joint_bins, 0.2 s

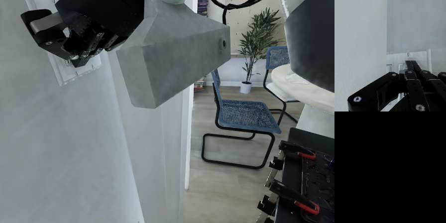R joints -44 -39 78 -135 -17 171 63, -368 530 383, 1 84 -54, -100 2 0, 0. Camera -488 285 433, 69 51 -52, 58 -81 -2

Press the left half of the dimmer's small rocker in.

155 124 109 120 131 118 126 1
